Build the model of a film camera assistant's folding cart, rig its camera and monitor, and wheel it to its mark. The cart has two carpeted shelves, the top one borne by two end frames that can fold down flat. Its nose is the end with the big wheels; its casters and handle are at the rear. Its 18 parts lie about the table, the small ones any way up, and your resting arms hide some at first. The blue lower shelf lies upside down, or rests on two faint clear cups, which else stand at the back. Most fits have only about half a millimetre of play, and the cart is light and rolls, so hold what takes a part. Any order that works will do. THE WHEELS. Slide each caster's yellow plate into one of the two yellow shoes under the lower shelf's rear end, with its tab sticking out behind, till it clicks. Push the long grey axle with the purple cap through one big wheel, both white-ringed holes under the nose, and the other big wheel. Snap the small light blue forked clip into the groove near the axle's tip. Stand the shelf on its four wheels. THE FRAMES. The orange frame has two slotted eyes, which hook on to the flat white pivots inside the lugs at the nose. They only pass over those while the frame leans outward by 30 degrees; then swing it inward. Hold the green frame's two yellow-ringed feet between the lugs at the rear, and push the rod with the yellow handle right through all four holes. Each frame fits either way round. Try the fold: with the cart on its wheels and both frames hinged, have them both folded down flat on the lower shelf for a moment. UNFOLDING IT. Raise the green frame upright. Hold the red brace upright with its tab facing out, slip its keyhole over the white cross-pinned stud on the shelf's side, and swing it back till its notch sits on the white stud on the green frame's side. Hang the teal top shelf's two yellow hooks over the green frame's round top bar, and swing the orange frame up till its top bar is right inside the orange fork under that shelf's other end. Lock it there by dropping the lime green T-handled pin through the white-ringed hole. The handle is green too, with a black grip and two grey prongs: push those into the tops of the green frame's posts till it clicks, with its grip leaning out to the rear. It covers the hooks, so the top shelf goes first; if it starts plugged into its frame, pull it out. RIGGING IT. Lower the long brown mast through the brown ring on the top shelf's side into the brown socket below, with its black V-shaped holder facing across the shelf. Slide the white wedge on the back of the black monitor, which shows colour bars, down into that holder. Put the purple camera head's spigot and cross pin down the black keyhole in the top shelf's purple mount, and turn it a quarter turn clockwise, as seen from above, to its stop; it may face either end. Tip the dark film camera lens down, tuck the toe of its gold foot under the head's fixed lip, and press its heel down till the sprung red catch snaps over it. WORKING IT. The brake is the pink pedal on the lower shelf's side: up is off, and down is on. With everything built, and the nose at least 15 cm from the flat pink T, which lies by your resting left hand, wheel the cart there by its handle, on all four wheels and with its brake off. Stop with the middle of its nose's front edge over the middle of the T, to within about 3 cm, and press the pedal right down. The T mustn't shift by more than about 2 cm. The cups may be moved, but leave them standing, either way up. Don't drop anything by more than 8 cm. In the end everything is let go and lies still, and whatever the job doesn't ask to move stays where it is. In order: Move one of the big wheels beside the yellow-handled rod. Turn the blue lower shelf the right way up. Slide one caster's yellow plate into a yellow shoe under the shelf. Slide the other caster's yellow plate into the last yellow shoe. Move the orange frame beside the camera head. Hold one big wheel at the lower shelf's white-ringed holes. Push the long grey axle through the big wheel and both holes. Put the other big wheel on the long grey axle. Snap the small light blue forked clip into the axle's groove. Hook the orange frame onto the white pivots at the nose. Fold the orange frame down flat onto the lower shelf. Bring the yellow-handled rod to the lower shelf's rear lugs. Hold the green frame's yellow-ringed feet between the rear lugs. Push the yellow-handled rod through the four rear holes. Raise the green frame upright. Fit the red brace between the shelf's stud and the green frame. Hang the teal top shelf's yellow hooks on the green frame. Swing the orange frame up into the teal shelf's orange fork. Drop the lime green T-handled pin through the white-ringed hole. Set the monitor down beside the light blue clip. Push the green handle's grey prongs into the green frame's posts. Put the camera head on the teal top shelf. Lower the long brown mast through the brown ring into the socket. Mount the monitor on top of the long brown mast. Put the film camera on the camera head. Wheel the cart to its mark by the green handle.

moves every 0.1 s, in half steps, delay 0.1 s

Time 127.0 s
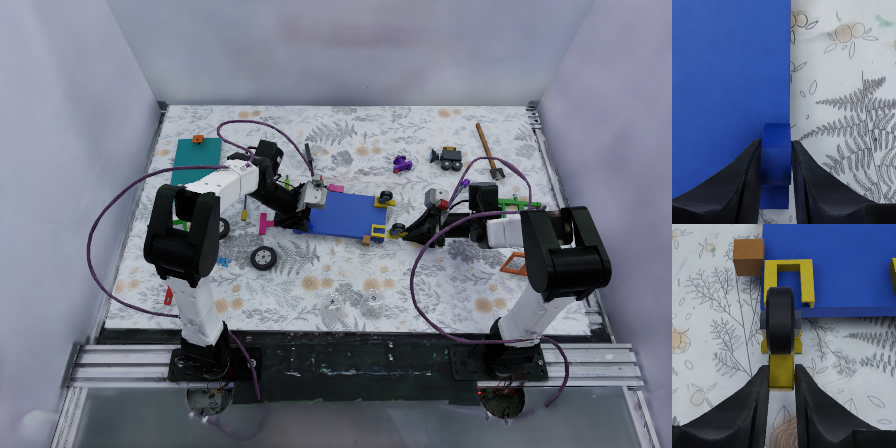C560 R539721367404525515515499599013 L486721372570571492487502401014

R497492512 L504500495
R497494512 L504500495
R497494512 L504500495
R499498506 L504500495
L504500495
